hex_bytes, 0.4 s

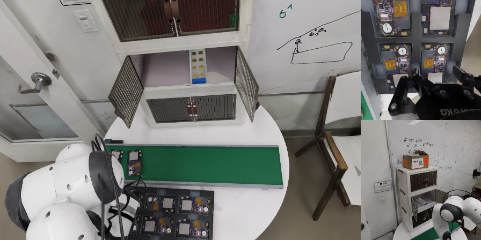R -412 1130 221, 0 100 -5, -8 -5 -100, 84. Camera 1166, -13 84 53, 99 15 0

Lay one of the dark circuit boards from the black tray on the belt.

8028027FE8008008000BB
